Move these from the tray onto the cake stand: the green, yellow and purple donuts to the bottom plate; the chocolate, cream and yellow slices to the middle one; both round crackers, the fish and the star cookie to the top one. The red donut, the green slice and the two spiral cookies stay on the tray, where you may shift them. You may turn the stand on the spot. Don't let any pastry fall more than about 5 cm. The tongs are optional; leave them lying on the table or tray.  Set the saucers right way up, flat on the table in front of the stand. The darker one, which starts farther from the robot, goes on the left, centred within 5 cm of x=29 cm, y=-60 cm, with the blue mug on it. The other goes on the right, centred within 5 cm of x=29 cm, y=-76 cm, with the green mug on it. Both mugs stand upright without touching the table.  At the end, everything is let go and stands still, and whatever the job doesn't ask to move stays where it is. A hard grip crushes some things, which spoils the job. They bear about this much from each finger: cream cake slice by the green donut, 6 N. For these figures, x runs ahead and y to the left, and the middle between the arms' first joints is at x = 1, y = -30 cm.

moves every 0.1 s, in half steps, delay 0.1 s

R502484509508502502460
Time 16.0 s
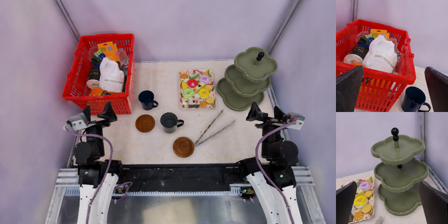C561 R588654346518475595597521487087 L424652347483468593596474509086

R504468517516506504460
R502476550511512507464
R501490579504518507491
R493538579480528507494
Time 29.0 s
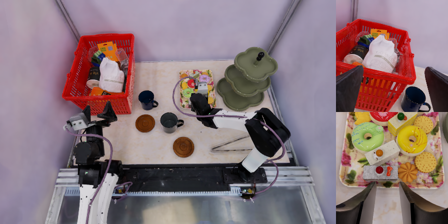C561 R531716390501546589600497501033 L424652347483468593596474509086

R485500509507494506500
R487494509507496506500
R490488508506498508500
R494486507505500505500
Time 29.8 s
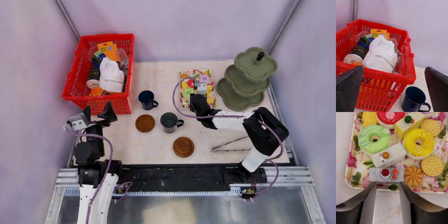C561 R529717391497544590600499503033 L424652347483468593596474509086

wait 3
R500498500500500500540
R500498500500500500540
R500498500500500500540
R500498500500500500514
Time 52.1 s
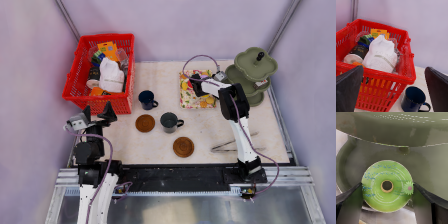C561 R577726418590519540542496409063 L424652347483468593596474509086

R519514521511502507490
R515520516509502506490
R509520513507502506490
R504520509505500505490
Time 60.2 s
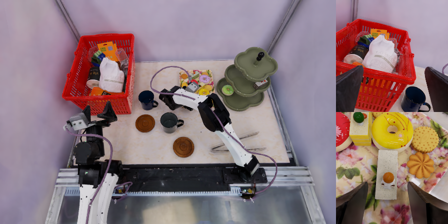C561 R529731402569542559565499424056 L424652347483468593596474509086

R505502505
R505500505
R503500503
hold
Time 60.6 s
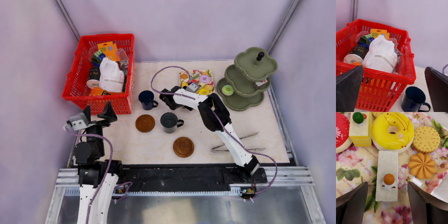C561 R529732403569543559565500424056 L424652347483468593596474509086

hold
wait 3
R500498500500500500495
R500498500500500500495
R500498500500500500495
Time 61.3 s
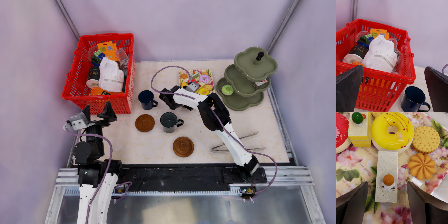C561 R530732403569543558565500424052 L424652347483468593596474509086

R500498500500500500495
R500498500500500500495
R500498500500500500495
R500498500500500500495
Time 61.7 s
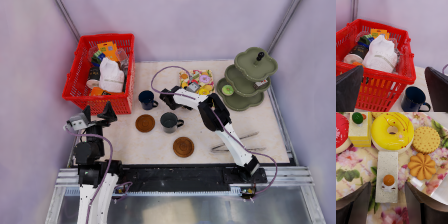C561 R530732403569542558565500424046 L424652347483468593596474509086

R500498500500500500495
R500498500500500500495
R500498500500500500495
R500498500500500500495
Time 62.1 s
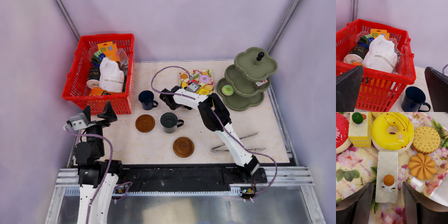C561 R530732403569542558565500424040 L424652347483468593596474509086

R500498500500500500495
R500498500500500500495
R500498500500500500495
R500498500500500500495
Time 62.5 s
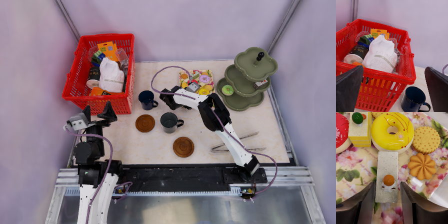C561 R530732403569542558565500424034 L424652347483468593596474509086

R500498500500500500495
R500498500500500500495
R500498500500500500495
R500498500500500500495
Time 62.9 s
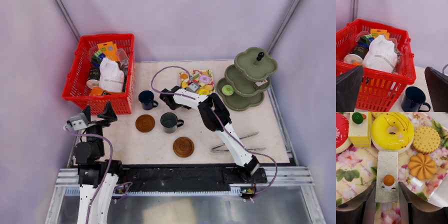C561 R530732403569542558565500424028 L424652347483468593596474509086

R500498500500500500495
hold
hold
hold
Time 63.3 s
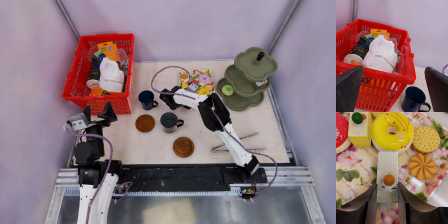C561 R530732402569542558565499424025 L424652347483468593596474509086

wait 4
R504484493497500497500
R510468486493500494500
R505430489495498495500
R495396495
R487368511510490502500
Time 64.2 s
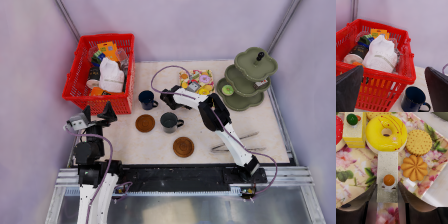C561 R531729401571542557565494424025 L424652347483468593596474509086

R486352523519482505500
R504364526524476502500
R512376534529472499500
R535386535533474492500
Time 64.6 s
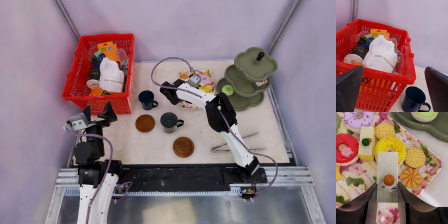C561 R532713402565540564571497429025 L424652347483468593596474509086

R550390539534480486500
R588378542540494481500
R617360545544508480500
R633366539544516482500
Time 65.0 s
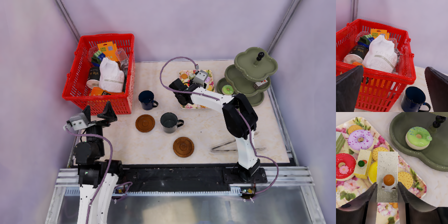C561 R544703404563528572576495435025 L424652347483468593596474509086

R638378532541520485500
R622404522531518489500
R607426516525516492500
R576446510520512495500
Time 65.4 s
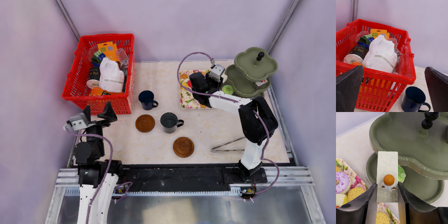C561 R565693407572514568569495427025 L424652347483468593596474509086

R552462505515508498500
R527468500514504501500
R510468500514500503500
R504468501513498505500
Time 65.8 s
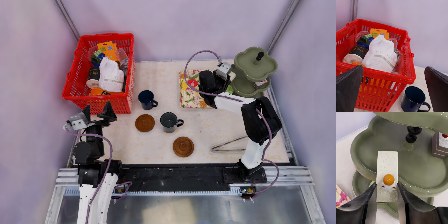C561 R571692408575510565566494425025 L424652347483468593596474509086

R502470500513498505500
R502470500513498507500
R502472500513498507500
R502474500511498507500
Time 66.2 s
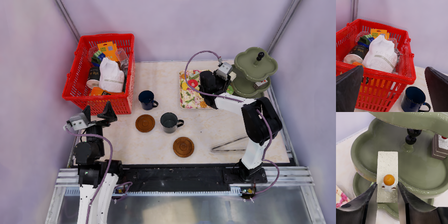C561 R572691407575510565566495425025 L424652347483468593596474509086

R501482502509498504500
R499494504
R497504503
R497506503
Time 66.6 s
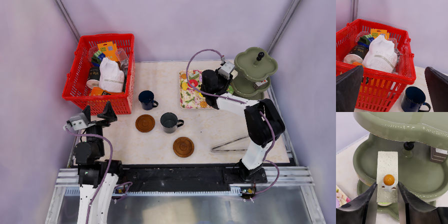C561 R572687407575508566566501425025 L424652347483468593596474509086

R497508503
R497508503
R497508503
R497508503
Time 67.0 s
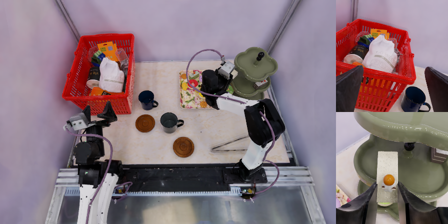C561 R572687407575508566566501425025 L424652347483468593596474509086

R498508501
R498506501
R500506500
R505506514498498500500
R512506526500494500500
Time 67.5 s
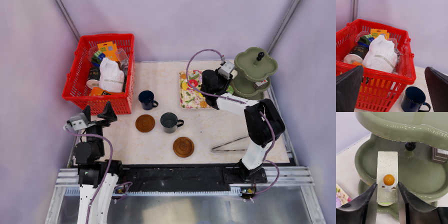C561 R572688408574508566567501425025 L424652347483468593596474509086

R535508544
R552506558
R551518552504500501500
R540524545505500503500
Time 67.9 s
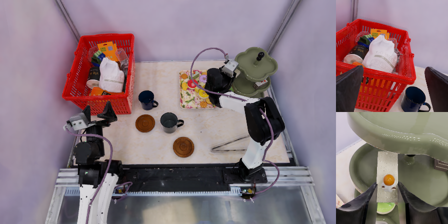C561 R581691413575509566566498425025 L424652347483468593596474509086

R517524531505500503500
R503522519504498501500
R497510514
R496502509506500501500
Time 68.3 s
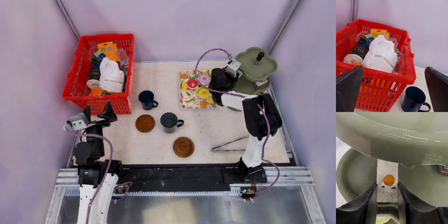C561 R583696416575510566566498425025 L424652347483468593596474509086

R499500506
R499500506
R499500504
R499500504
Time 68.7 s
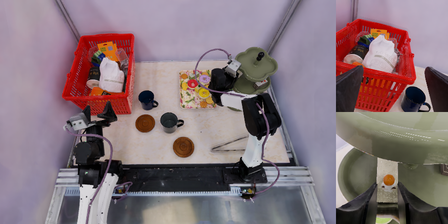C561 R583696416575509566566499425025 L424652347483468593596474509086

hold
hold
hold
hold
